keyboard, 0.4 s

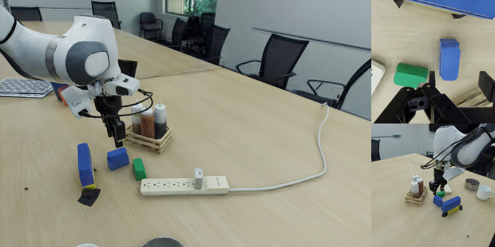R -197 395 520, 1 100 3, -60 -2 80, 60. Camera 502, 3 53 85, 100 -6 0

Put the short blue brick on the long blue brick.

> r1 s1
